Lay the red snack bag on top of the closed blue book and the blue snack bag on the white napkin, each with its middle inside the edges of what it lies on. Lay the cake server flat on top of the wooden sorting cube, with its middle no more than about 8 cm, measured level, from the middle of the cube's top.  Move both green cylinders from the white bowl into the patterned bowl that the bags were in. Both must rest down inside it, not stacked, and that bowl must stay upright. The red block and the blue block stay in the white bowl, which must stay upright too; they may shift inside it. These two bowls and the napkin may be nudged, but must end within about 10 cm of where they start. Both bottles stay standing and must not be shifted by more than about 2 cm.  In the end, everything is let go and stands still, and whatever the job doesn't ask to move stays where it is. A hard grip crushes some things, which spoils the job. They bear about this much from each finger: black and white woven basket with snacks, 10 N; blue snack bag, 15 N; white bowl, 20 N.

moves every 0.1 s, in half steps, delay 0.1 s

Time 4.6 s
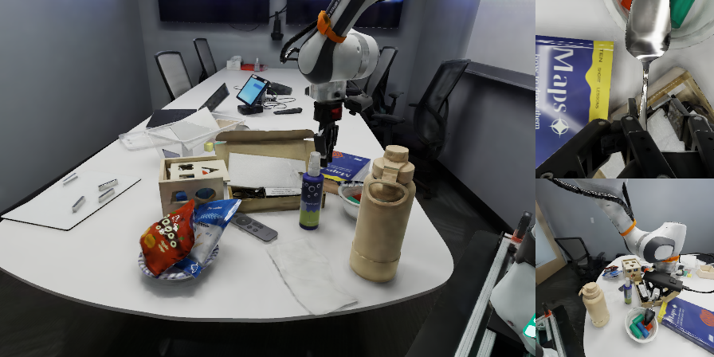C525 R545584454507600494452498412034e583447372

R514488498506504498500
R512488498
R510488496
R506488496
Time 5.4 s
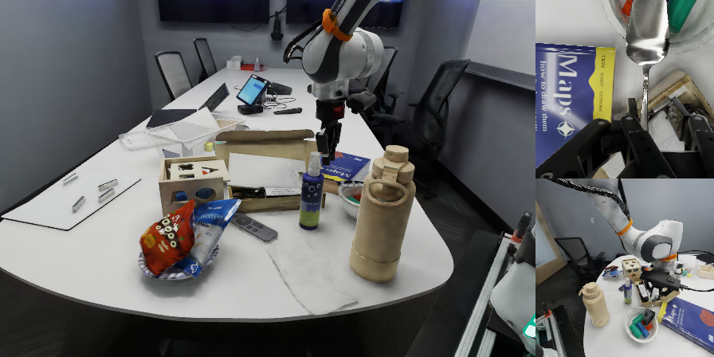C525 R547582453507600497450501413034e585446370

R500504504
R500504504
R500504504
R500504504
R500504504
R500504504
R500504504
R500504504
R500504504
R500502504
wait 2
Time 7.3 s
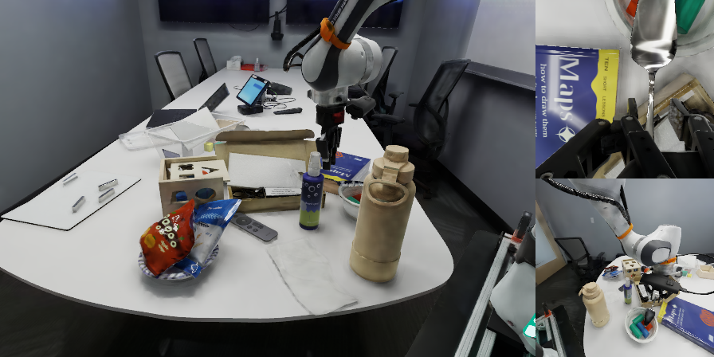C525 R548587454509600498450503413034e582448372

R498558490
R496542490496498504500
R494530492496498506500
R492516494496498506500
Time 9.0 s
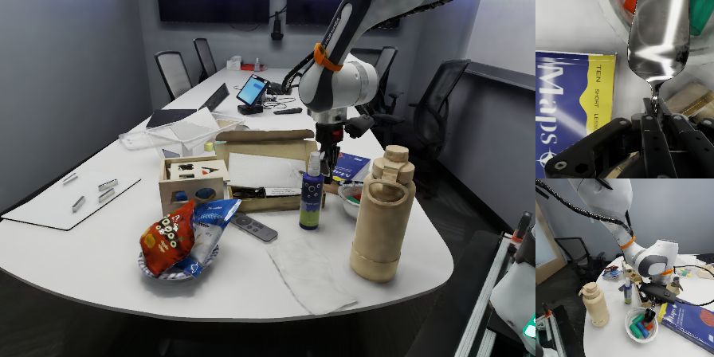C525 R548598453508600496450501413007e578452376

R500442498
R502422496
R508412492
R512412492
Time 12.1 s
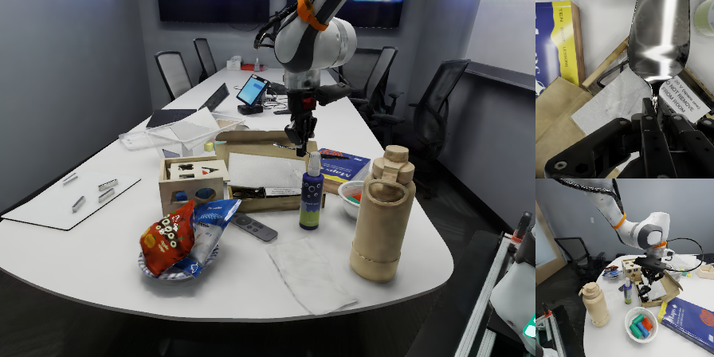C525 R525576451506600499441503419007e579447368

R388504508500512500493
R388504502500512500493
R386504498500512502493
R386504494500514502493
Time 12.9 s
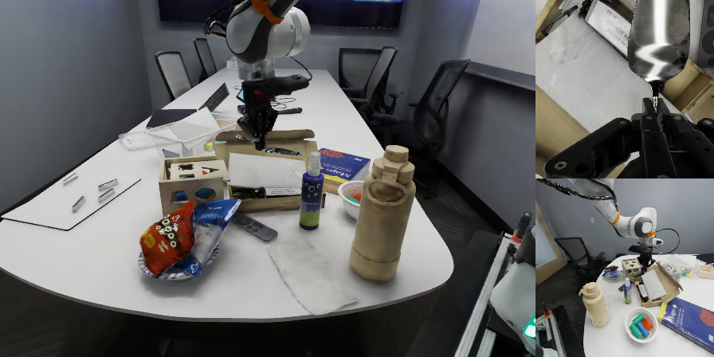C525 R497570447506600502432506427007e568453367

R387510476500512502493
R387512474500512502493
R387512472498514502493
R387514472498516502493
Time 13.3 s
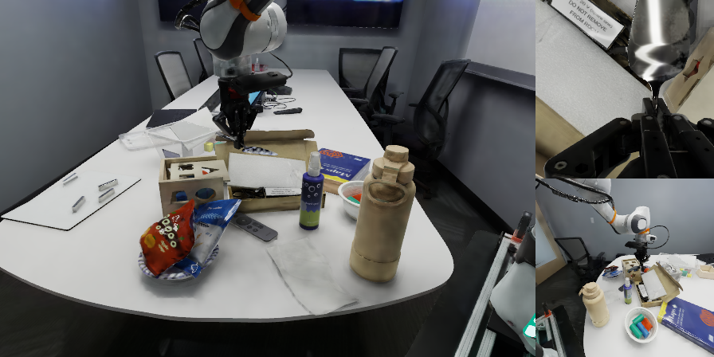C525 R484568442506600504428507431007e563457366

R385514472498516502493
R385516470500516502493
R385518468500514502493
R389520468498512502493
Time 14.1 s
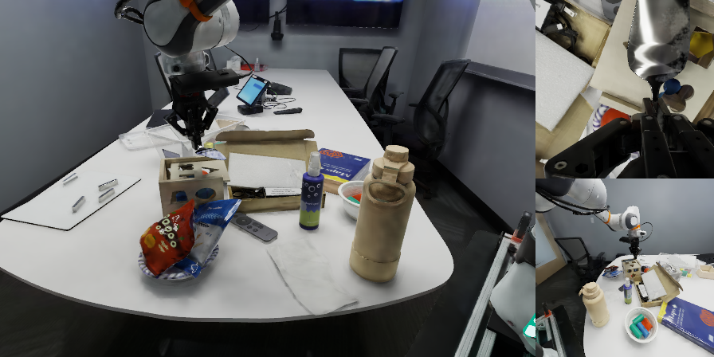C525 R460566433506600506420508441007e552467363

R450544488496504502493
R460546489494502502493
R470546491494502502493
R474546493494502502493
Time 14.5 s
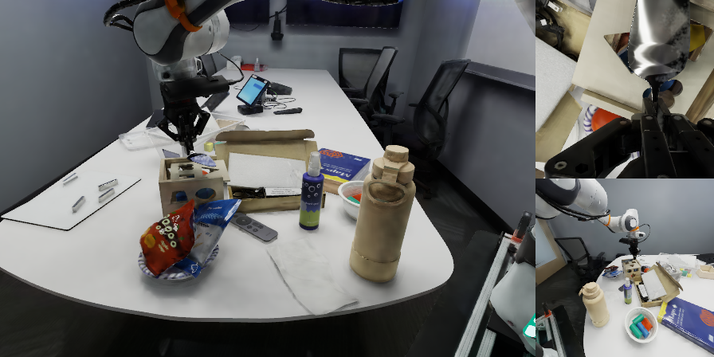C525 R456569432506600507419509442007e549471364

R478544493494500504493
R478542493494500504493
R476542495494500504493
R476542495494500504493
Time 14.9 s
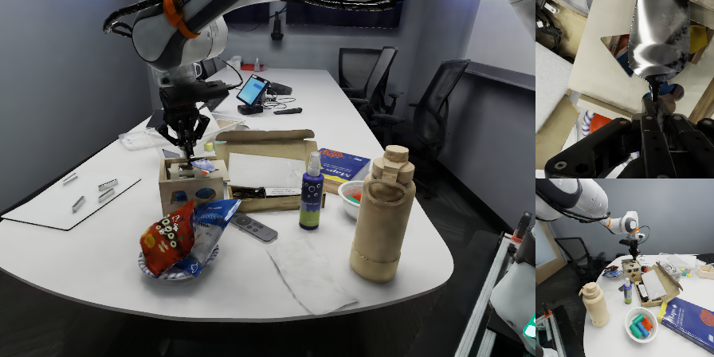C525 R456572432507600507419510443007e548473364

R476542495494500506493
R476540495494500506493
R474534497494500506493
R476530497496500506519
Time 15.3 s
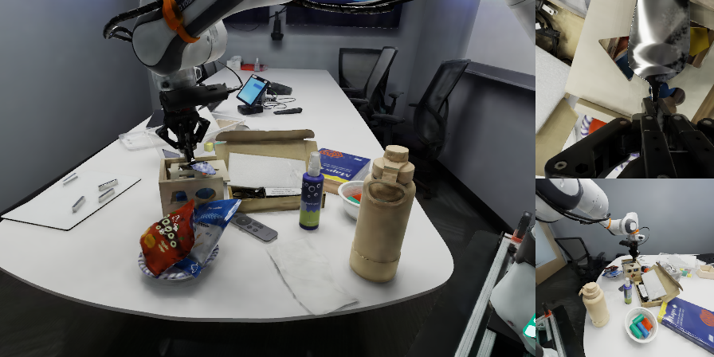C525 R456574432507600506419510443007e548473364

R474528497496500506519
R476528497496500506518
R476528497496500506509
R480528499496498504500
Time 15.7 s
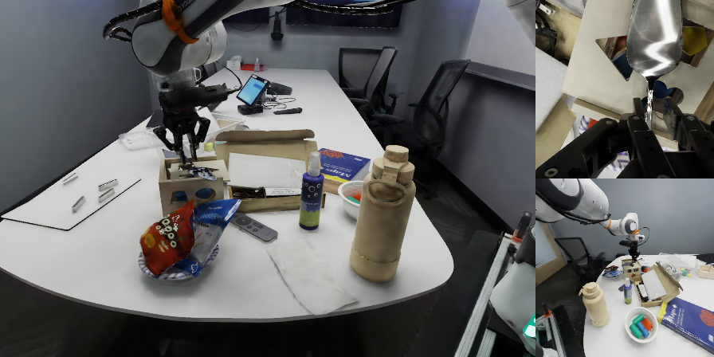C525 R455574431507600506418509443025e547474364

R484522501
R490512504
R496504504
R502504502
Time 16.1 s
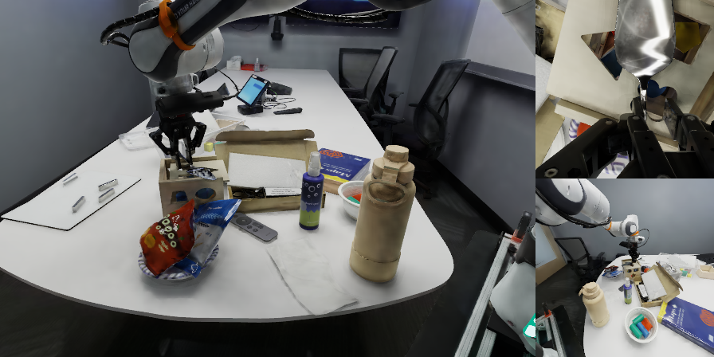C525 R452577431505600505418507443025e546476365

R504504500
R506504500
R506504498
R506504498
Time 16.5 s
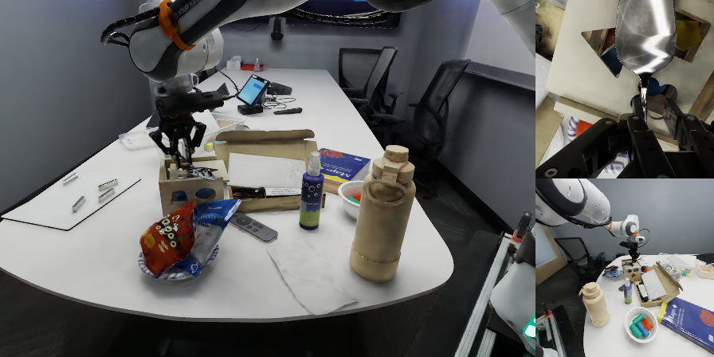C525 R452577431504600505418506443025e546477365

R504504498
R504504498
R504504498
R504504498
R504504498
R504504498
R504504498
R504484498
R504464498
R509444484500504500500
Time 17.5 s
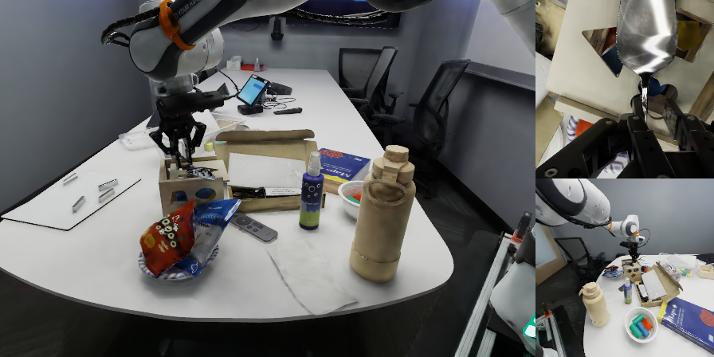C525 R452577431505600505419506442025e546476365

R511426472500506502500
R518432443500514504500
R529442415500520506500
R540460393498526506500
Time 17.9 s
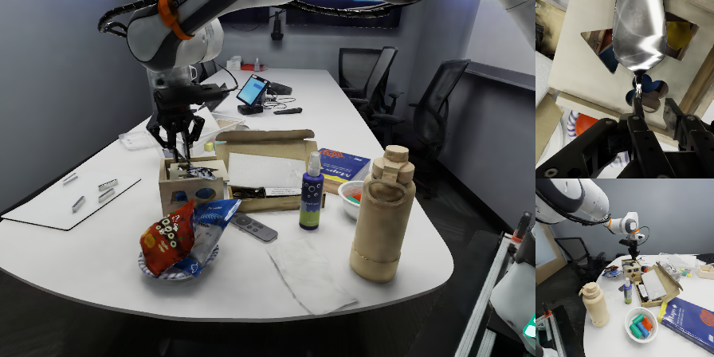C525 R451572429503600504418505443025e547474364

R544470387500530508519
R550476388500534510519
R554476390500538510516
R554476396500530508507
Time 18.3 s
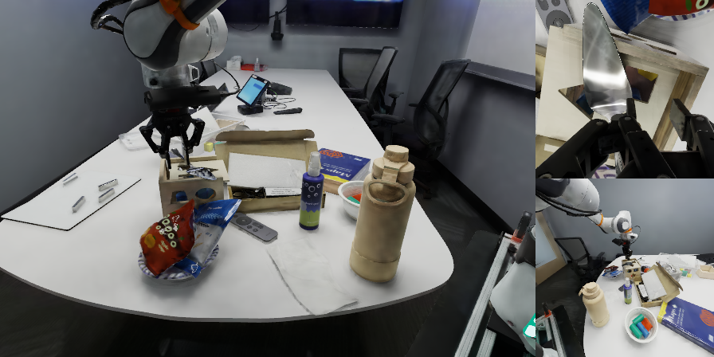C525 R453571414501600503412502453041e551465357

R553474404500522508500
R555478410500518506500
R557484414502516506500
R559488414502522508500
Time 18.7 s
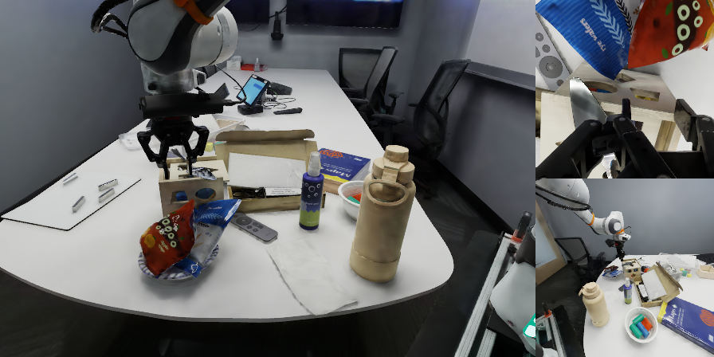C525 R457571401499600502408500460044e557458351

R557490420502524508500
R555488428502524508500
R550484440502522508500
R546482452504520506500
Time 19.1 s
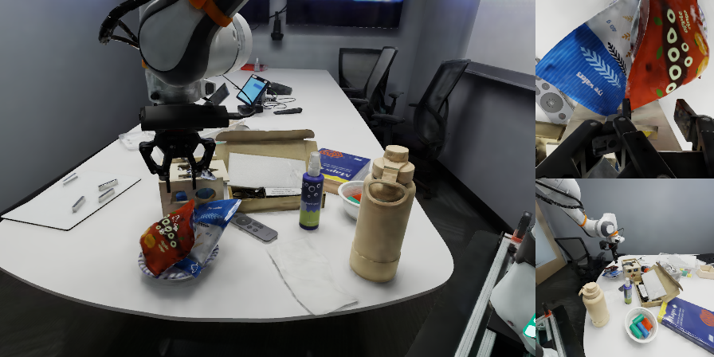C525 R461573390496600502405497468044e561453347

R539480465504516506500
R535480471504514504500
R533480477504512504500
R531482479504512504500
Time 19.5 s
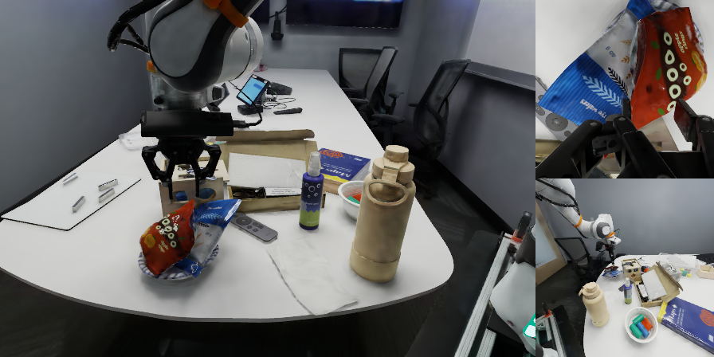C525 R464573384495600502404495474044e564451345

R529482479504510504500
R529482479504510504500
R529482477504510504500
R527480483504508504500
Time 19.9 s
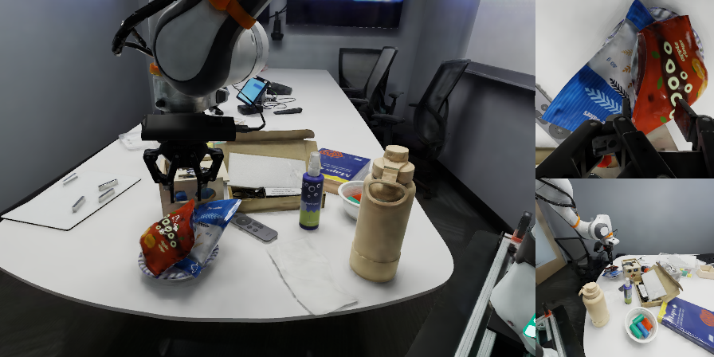C525 R465574382494600502403494476044e565450344

R524478487504506502500
R522478493504506502500
R520478497504506502500
R520478497504506502500
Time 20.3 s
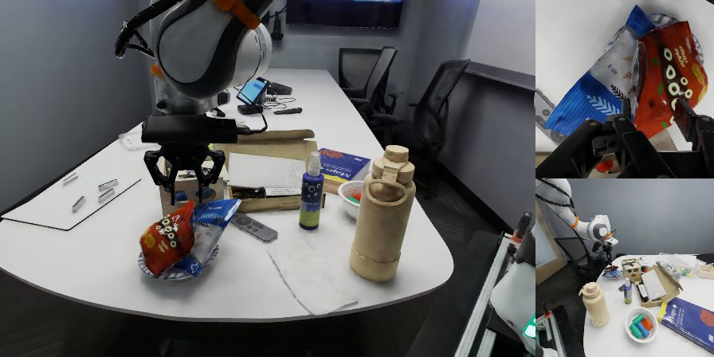C525 R466574380494600502403494477044e566449343

R520478497504506502500
R516480495
R512484494
R508492496
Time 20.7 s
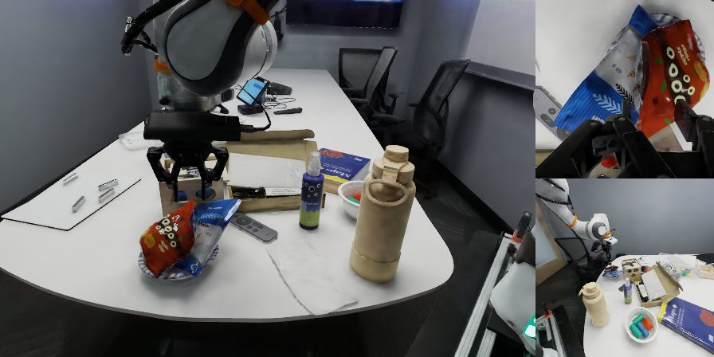C525 R467572380493600503402494479044e569448343

hold
R498504502
R496506504
R494504504
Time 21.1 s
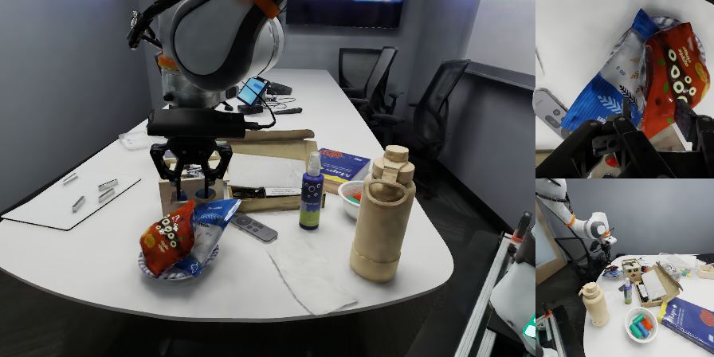C525 R469571380493600503402493480044e571446343

R494504504
R494504504
R494504504
R494504504
R494504504
R494502504
R494502502
R494500502
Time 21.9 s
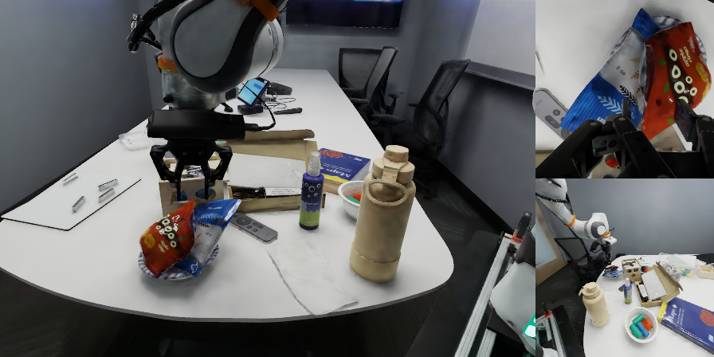C525 R469571380493600504402494480044e570447343

R496500502
hold
hold
hold
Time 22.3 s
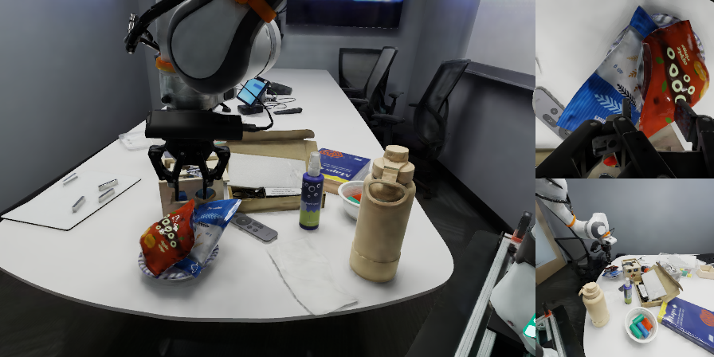C525 R468572380493600504402494480044e569447343

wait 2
R502520498
R502542498
R500560498
R498574496
R496568494
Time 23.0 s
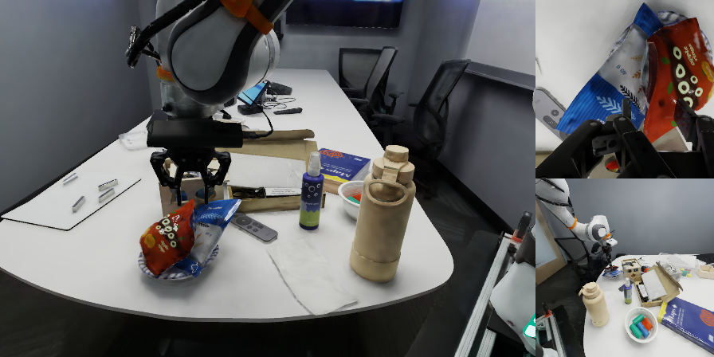C525 R468576381494600505402495480044e567449343

R494556492
R494540492
R492526492496496502500
R492514492496496502500
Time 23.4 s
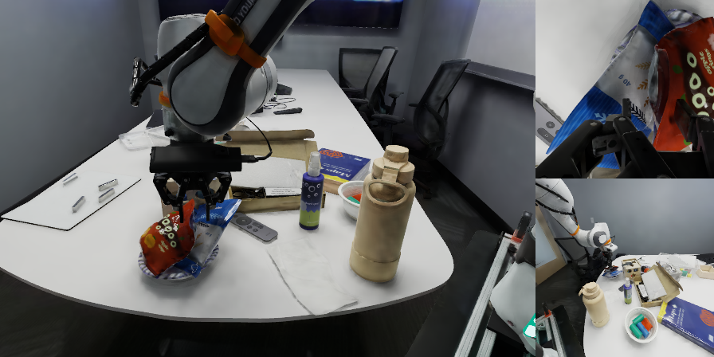C525 R469585381495600506402496481044e562452342

R492506494496496504500
R492502492496496504500
R492502492496496504500
R494502492496496504500
R494502492496496504500
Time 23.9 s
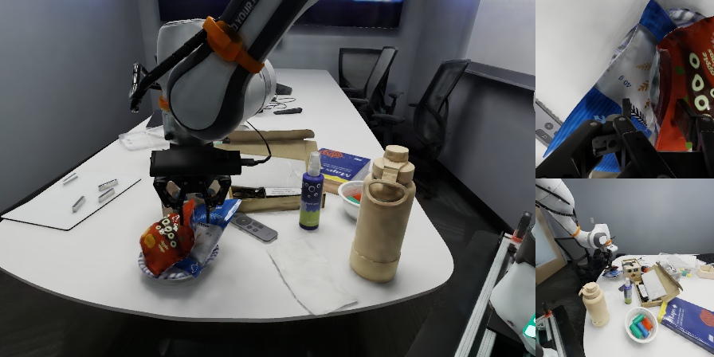C525 R468586381495600506402496481044e561453342

R496502492496498502460
R498502496496498502460
R500502498498500500460
R500500500500500500468
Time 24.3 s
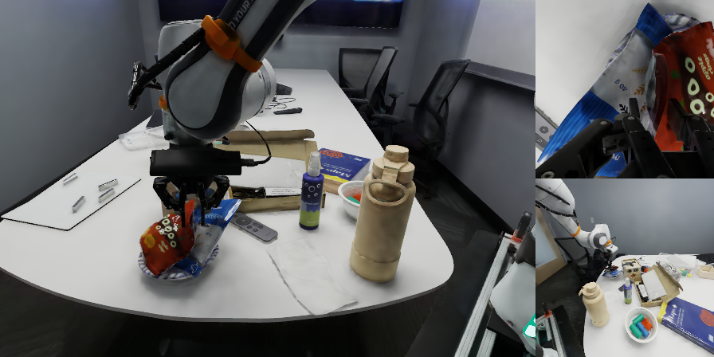C525 R468586380493600504402494480027e561453343

R500500500500500500477
R500500498500500500483
R500484500500500500484
R500468500500500500485
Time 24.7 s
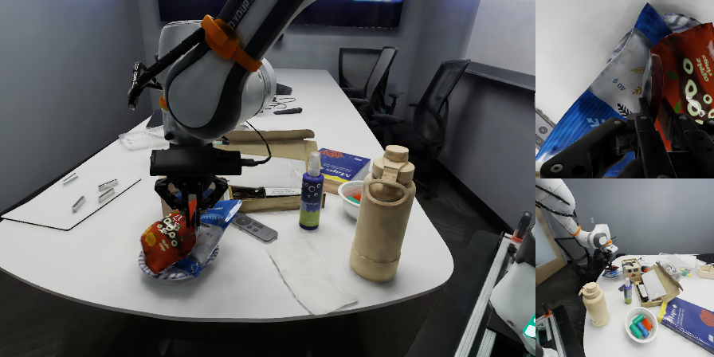C525 R467586380493600503402494479014e562453343

R502444500500500500486
R504422498500500498486
R512412498
R516408501
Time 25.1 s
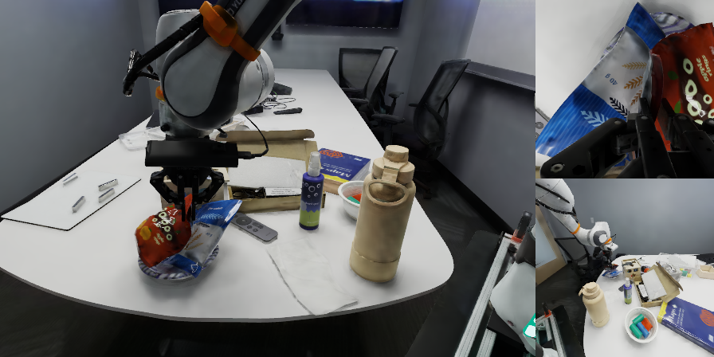C525 R465581380492600503402493479014e563451343

R518420501
R520434501
R520456501504504496490
R520474501504504494490
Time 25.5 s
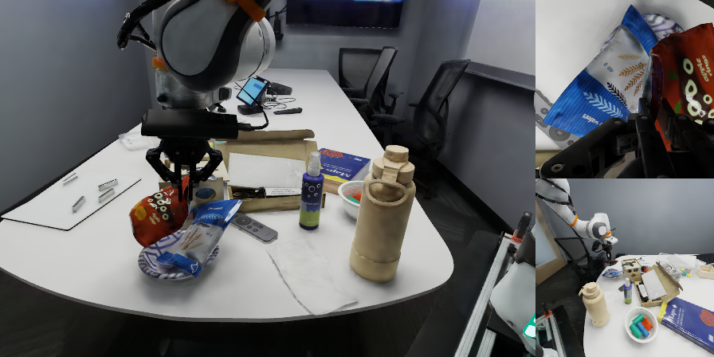C525 R465571380491600502403492478014e568448344

R520486501504506494490
R520490501504506494490
R520490501504506494490
R520490501504506494490
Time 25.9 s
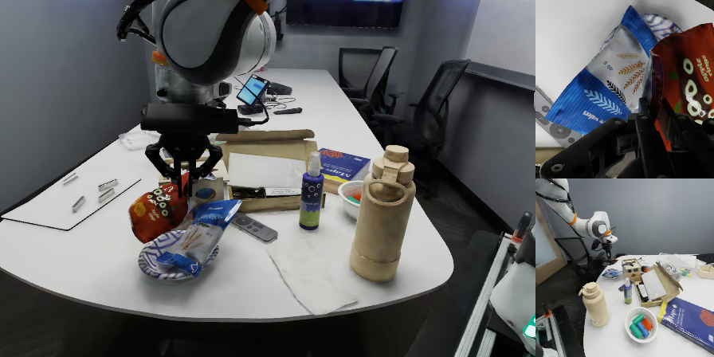C525 R465570380491600502403492478014e569447344

R516490499502504496490
R512490498
R510494498
R508498498
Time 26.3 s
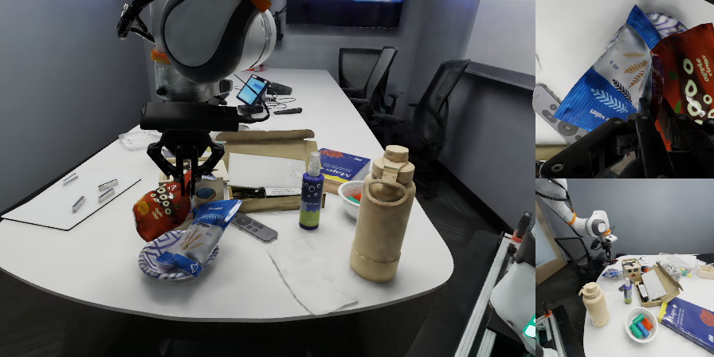C525 R467569380493600504402494479013e570447343

R506500498
hold
hold
hold
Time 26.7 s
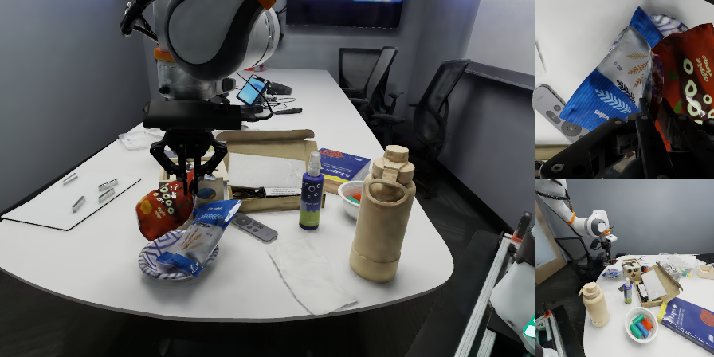C525 R468568380494600503402494480013e571446343

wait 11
R514492510
R529484521
R553472534
R570460545498500502490
R584454547
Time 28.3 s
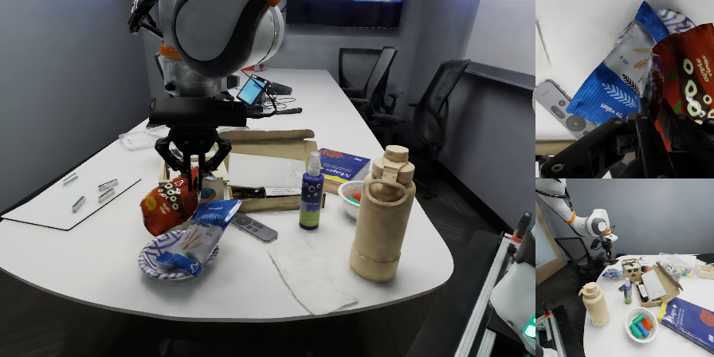C525 R471567383494600504402494480013e573445344

R590450547496498504490
R593450543496496504490
R593450541496496504490
R593454541496496504490
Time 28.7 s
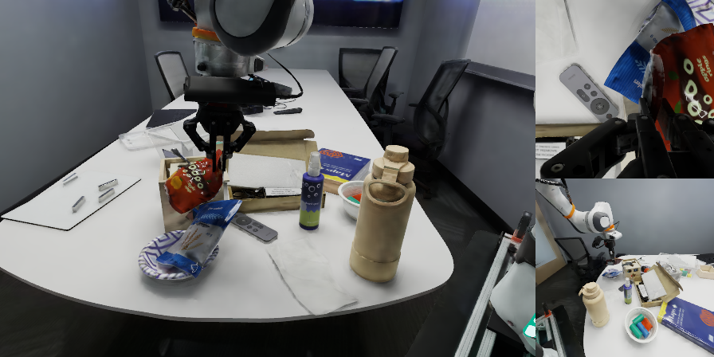C525 R481560391492600504402493482013e584440347

R593456541496496504490
R593458543496494504490
R590460545496494502490
R590462547494496502490
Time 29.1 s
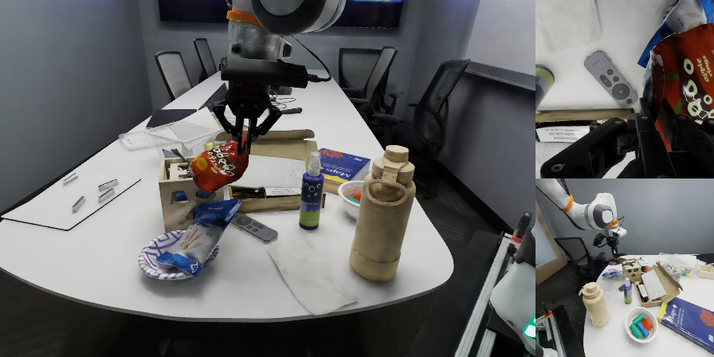C525 R493554399490599504402491482013e596437350

R588462549494496502490
R588466553496496502490
R586470557496496502490
R586472557496494502490
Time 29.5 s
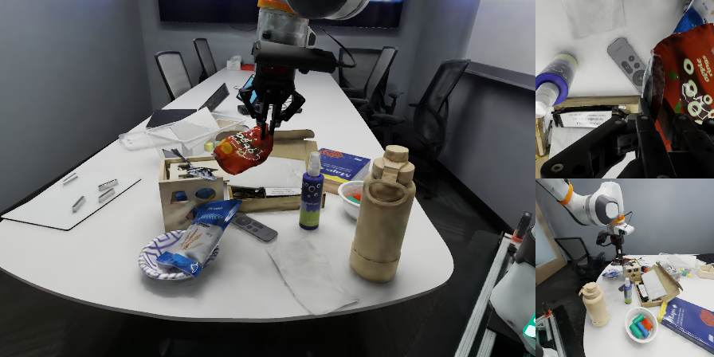C525 R504549408488599503402489482013e606435352

R582476561496494502490
R580478563496494502490
R578482565496496502490
R578486567
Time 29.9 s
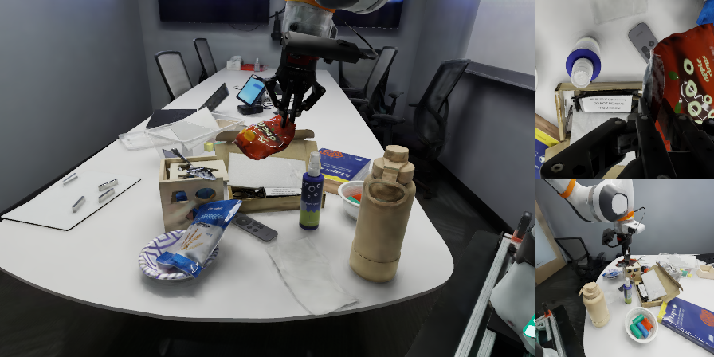C525 R515546418486599502403487482013e614435353

R576488569
R574490571496496502490
R569492573496496502490
R565494574496496502490
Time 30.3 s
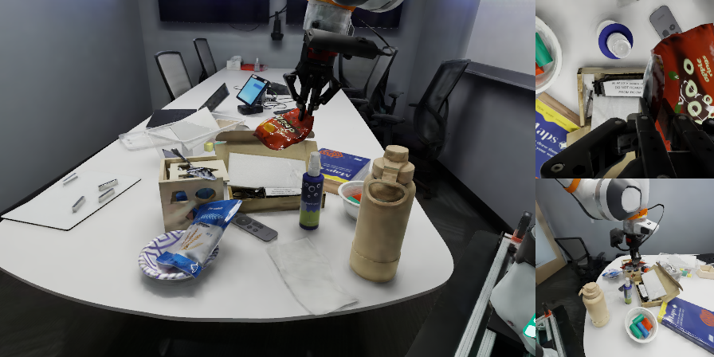C525 R525545428485599502403486482013e617435353

R561494576496496504490
R555494580496496504490
R553496584494496502490
R553500588496498502490
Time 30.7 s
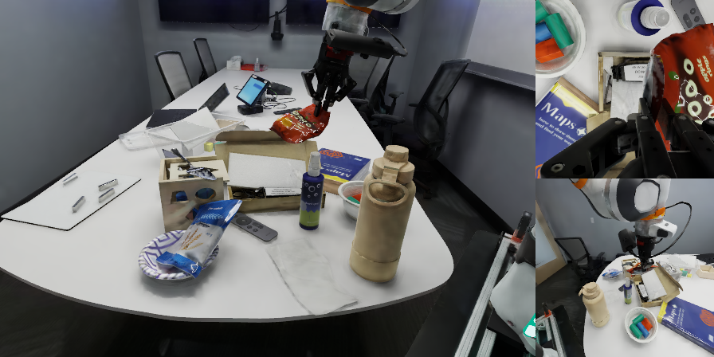C525 R535545439483599501403484482013e619436354

R551502592
R551504594496498500490
R551504594
R553504596
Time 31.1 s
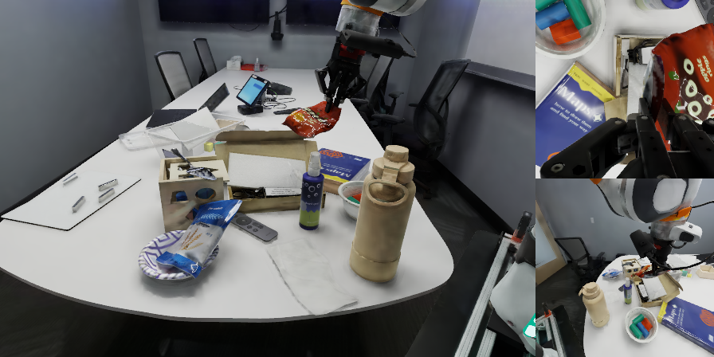C525 R544546450481598500403481482013e615436356

R553504598496496500490
R553504598
R552504600
R550504600
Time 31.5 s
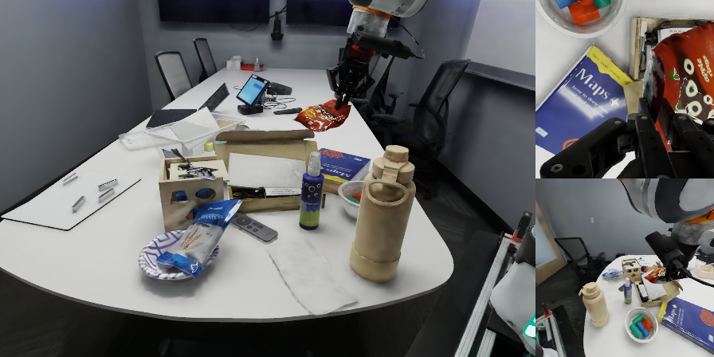C525 R553547462479598499404479483014e607437360

R548506600498496498490
R548510600
R548514602498496500490
R548516602
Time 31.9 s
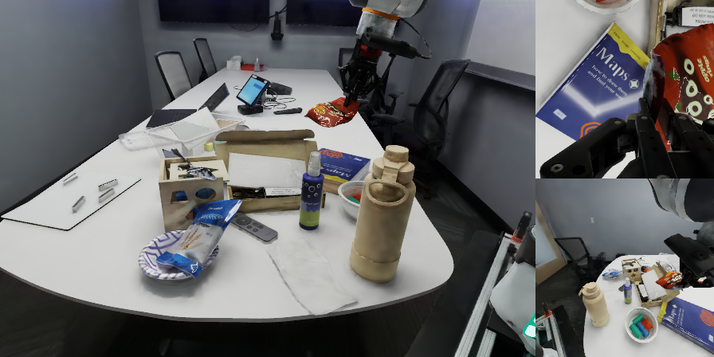C525 R561547474479598498404479483014e598440365

R544528600498494502490
R539538597496494502490
R535546595496494504490
R523564585496494504490
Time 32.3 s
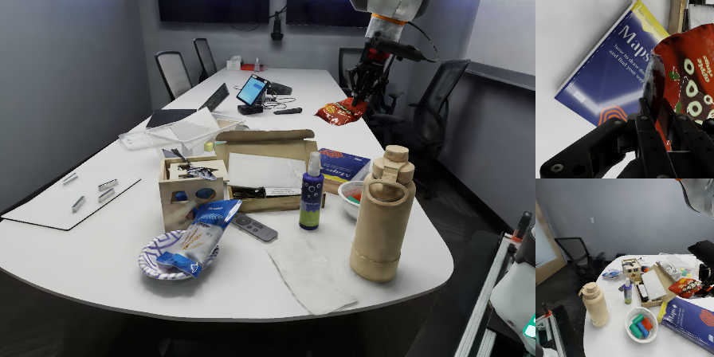C525 R570550485478597498404478484014e590445374

R515580577498494504490
R508588568498494504490
R494596550496494504490
R483600537498494506490
